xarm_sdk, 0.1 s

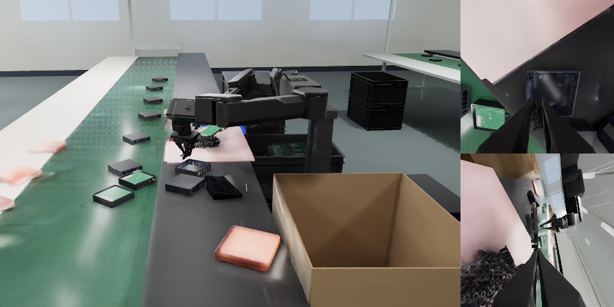R 365 -149 117, 15 97 -18, 31 12 94, 2. L 487 121 72, -9 -14 -99, -84 54 0, 17. Camera 475 1723 650, -10 -93 -34, -99 10 0
right.set_servo_cartesian([364.9, -149.0, 117.2, 100.6, -16.5, 168.0])
right.set_gripper_position(15)
left.set_servo_cartesian([486.8, 120.5, 71.8, 179.9, -9.9, -122.9])
left.set_gripper_position(141)

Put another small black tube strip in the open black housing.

right.set_servo_cartesian([365.9, -148.3, 118.6, 100.5, -16.0, 168.1])
right.set_gripper_position(0)
left.set_servo_cartesian([486.5, 119.3, 70.3, 179.9, -9.9, -122.9])
left.set_gripper_position(0)
